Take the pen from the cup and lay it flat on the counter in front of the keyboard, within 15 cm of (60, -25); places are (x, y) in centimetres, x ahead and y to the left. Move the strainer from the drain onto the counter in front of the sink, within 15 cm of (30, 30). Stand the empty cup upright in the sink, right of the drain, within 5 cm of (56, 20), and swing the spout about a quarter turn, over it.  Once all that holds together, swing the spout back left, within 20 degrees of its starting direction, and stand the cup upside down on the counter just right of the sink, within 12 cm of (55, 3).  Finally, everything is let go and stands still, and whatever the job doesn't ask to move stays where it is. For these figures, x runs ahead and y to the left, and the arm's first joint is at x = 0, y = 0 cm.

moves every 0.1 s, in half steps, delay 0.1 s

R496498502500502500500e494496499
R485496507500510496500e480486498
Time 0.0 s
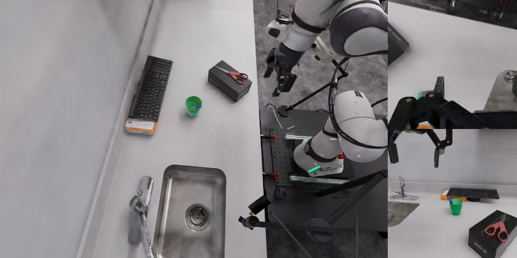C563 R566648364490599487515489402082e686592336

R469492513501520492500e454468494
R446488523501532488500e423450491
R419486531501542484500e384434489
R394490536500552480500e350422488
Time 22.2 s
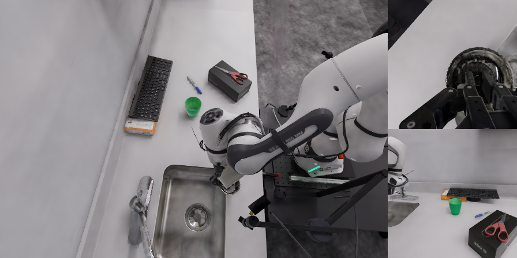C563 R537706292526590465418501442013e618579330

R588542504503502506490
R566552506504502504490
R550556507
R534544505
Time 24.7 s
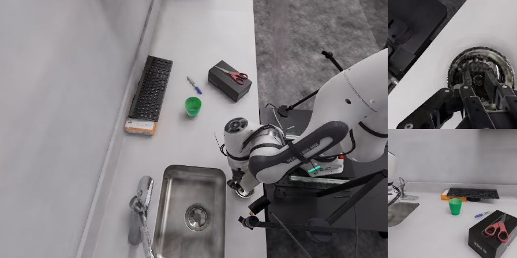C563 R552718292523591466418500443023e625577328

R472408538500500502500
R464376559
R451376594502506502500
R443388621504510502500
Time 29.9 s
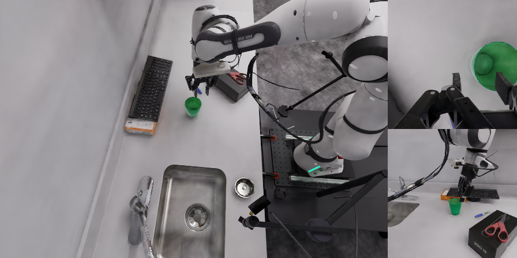C563 R508693389500596471404491472046e605585351

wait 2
R497524492
R497546484
R494564477
R488574475
R484566480
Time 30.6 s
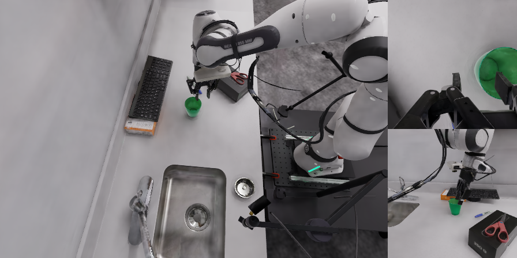C563 R510697386501596471404492472046e605585350

R481554488
R480534494
R480520500
R480512502500504504460
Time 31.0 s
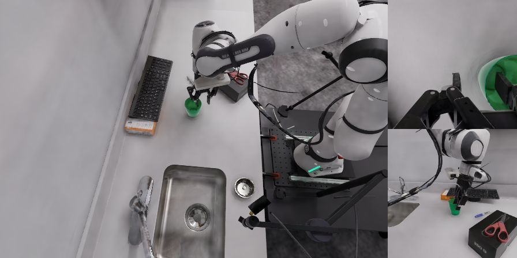C563 R510704384502596471405493471046e603586350

R480510502500502504460
R480510502500502504460
R482510500500502504466
R486510501500502504475
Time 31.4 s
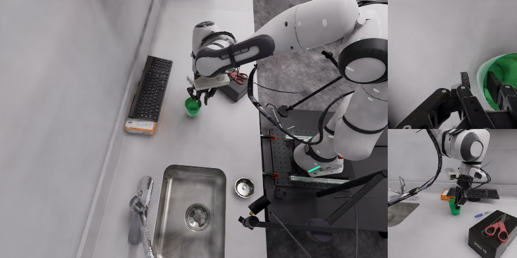C563 R509704384501596472404493472021e603586351

R490506501500500502483
R494502501500500500492
R498502500500498500495
R498502502500498500495
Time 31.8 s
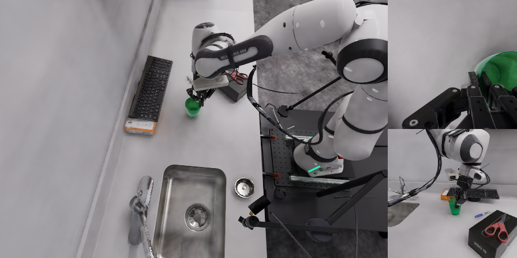C563 R508705384500596472404491472005e602586351

R498502502500498500495
R498474498
R499446492
R500416458
R505392420
R512404375
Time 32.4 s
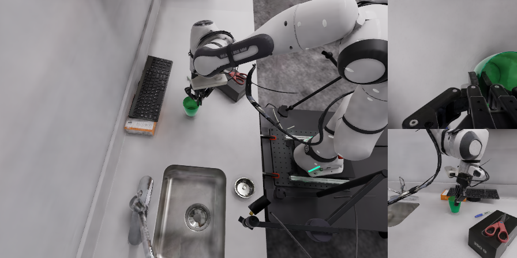C563 R505701382498596472405490472005e603585349

R516424345
R524454329500504496495
R532474326501504494495
R531484332
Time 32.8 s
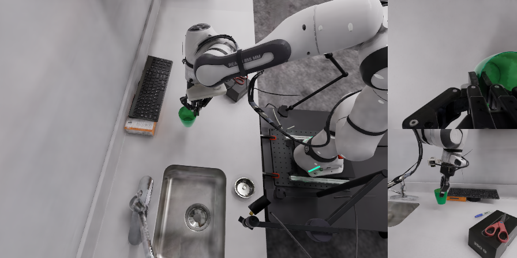C563 R503691359499596471405491471005e609582343

R527486338
R523486339502506502495
R521486341502506502495
R520488343502506502495
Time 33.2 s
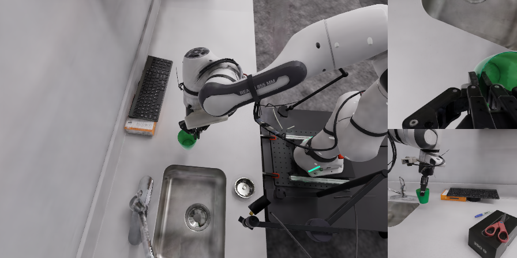C563 R503690333501596471405492471005e612580337

R520492345502506502495
R520518353502506500495
R517542361502506500495
R514586389
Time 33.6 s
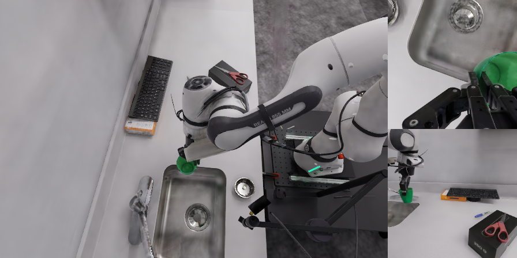C563 R503691307500596471405491471005e612580333

R510622415
R509650451
R506664476
R503660492
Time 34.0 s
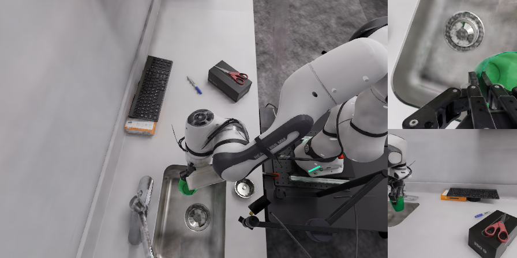C563 R504708293499596472404491472005e604584330

R502648496
R502624496
R501606494
R499580494
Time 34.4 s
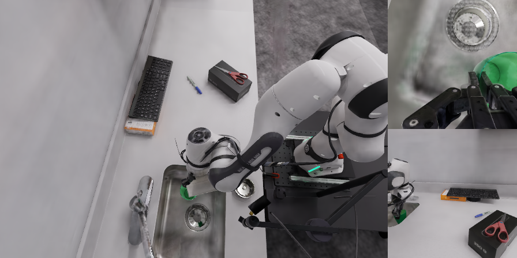C563 R505732292500596472404493474005e590591331

R497562494
R492540495
R492526495
R492508497
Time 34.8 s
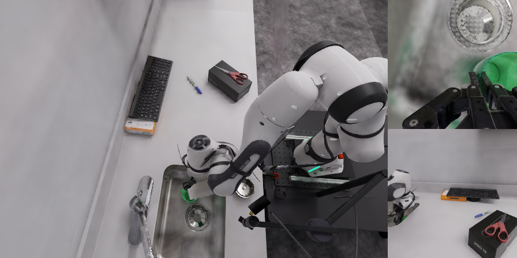C563 R505743292500596472404493475005e583597331

R496502498
hold
hold
hold
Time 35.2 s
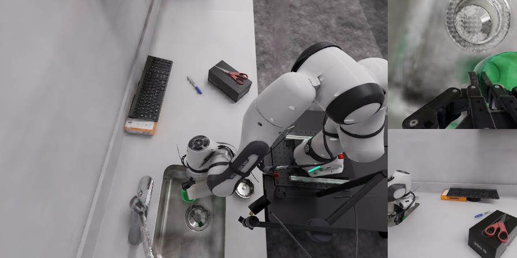C563 R504743292500596472404492474005e583597331

hold
hold
hold
hold
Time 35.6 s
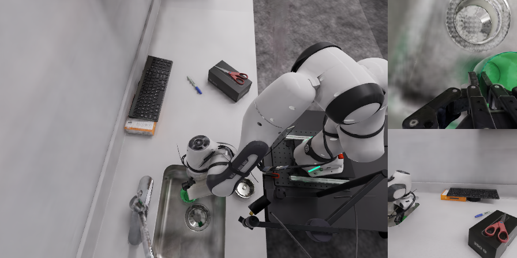C563 R504743292499596472404491473005e583598331

hold
hold
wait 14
R502502500500500500528
R502502500500500500528
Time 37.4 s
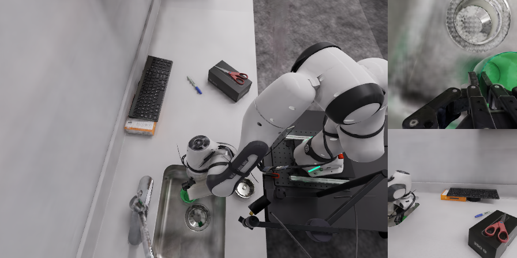C563 R504743292499596471404491473006e582598330

R503474508500500500526
R496438518500500502518
R490384519500500502510
R490340519
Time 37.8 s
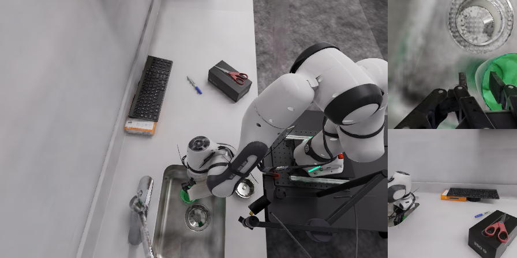C563 R504743291500596471404492473032e583597330

R488306505
R487292491
R484296476
R481306466
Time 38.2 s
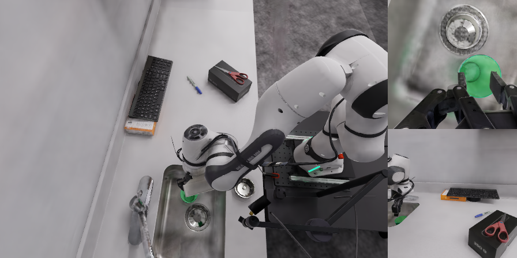C563 R501720290499595469404491472033e594589330

R468326451502498500500
R453344439502494500500
R442372430500490500500
R433394426500488500500
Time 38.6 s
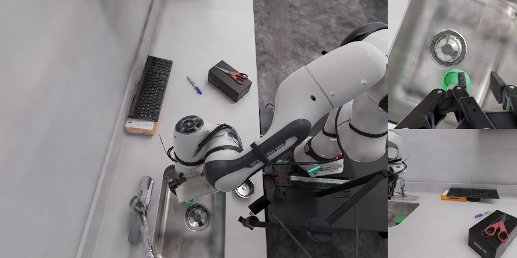C563 R495696280499594467405489470033e601585328

R425418425500488500540
R419438424498488498540
R416452426498488498540
R414458428498490498538
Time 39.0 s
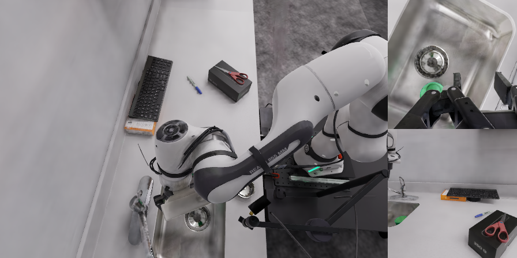C563 R487683267500593464408486463048e596588326

R418460434498490500530
R419458436498490500522
R425460441498492500514
R427460443500492500506
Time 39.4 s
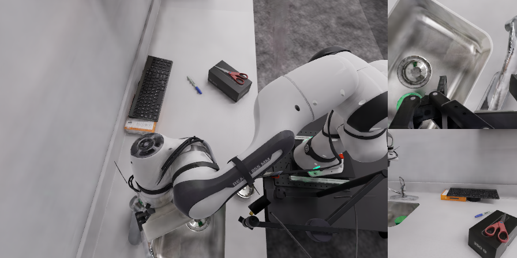C563 R477680255502592461411484457080e586595323

R431472445500494500500
R434482448500494500500
R444508449
R452528451502498500500
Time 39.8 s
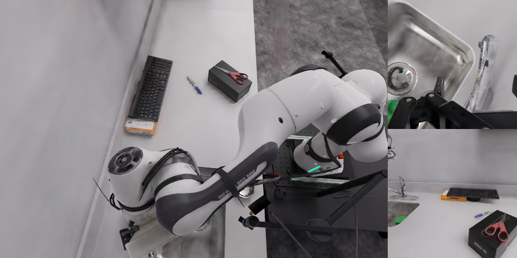C563 R470678244504591459414482452082e578604319

R464550459
R473560465
R478554476
R475544484504506502500
